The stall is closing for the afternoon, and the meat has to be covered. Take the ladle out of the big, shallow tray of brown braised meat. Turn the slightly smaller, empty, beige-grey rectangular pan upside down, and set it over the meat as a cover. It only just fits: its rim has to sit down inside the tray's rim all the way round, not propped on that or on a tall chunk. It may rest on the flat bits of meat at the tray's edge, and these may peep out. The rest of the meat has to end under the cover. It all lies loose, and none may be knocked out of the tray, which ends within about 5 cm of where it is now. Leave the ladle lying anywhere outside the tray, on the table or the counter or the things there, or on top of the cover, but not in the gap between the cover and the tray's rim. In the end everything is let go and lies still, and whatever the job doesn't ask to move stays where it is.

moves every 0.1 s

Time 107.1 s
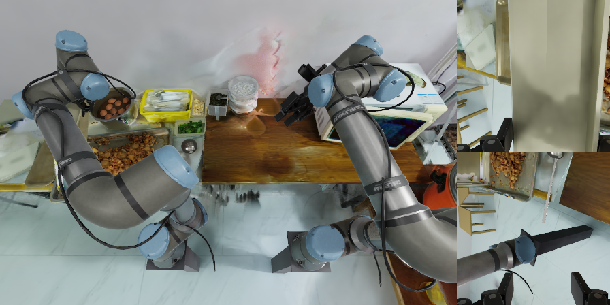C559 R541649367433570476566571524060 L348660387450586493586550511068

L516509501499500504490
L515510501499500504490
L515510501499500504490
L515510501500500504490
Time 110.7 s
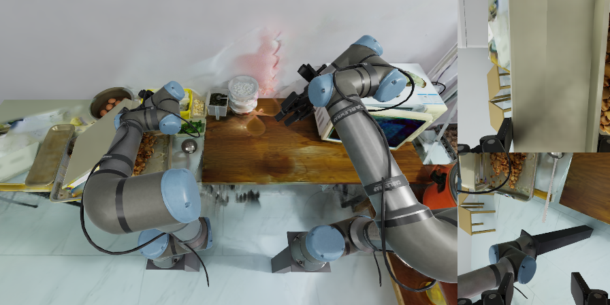C559 R541649367433570476566571524060 L384690391420558489558581508068

L505508499
L504507500500501502490
L504507500
L504507500
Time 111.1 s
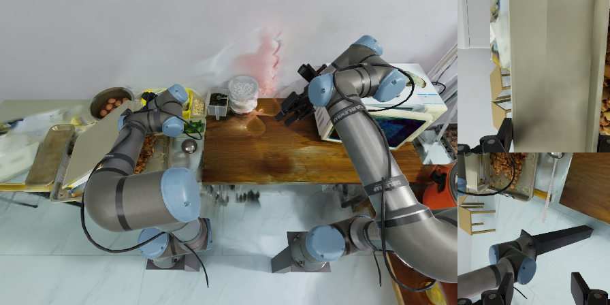C559 R541649367433570476566571524060 L385692392418557490556582508068

L504505500499500501490
L503506500
L502506500
L501505499
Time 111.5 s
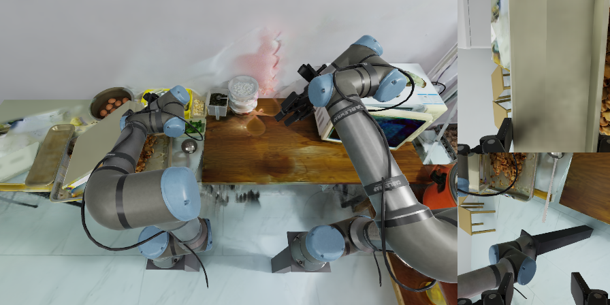C559 R541649367433570476566571524060 L386693392418556489555583507068

L502505499499500501490
L503505499
L503505499
L502504499
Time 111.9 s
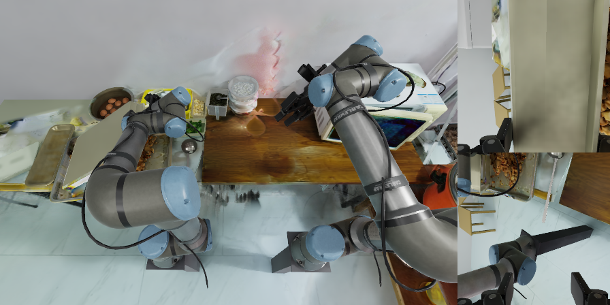C559 R541649367433570476566571524060 L386694392417555489554584507068

L501504499
L501505500500500501490
L501505500
L502505499
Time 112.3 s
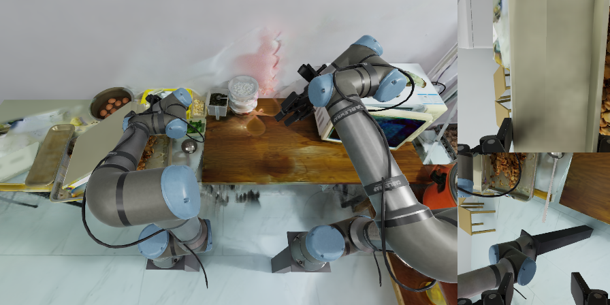C559 R541649367433570476566571524060 L387695392417554489554584507068

L502504499
L502505499499500501490
L501504500
L501504499
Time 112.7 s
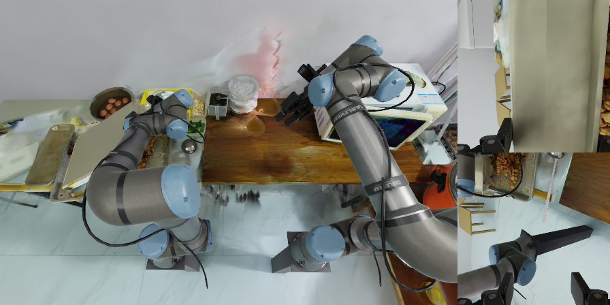C559 R541649367433570476566571524060 L387696392416553489553585507068

L500502499
hold
hold
L500500500
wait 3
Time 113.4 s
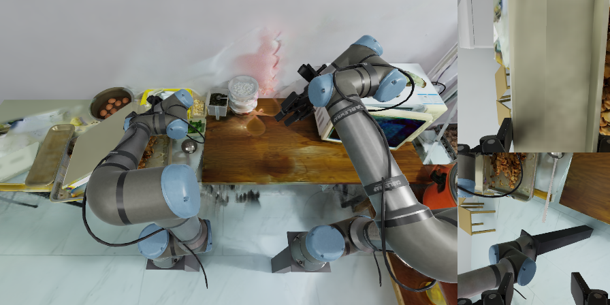C559 R541649367433570476566571524060 L387696392416553489553585507068

hold
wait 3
L502506500500500501520
L503511500500500502520
L504516500500500503520
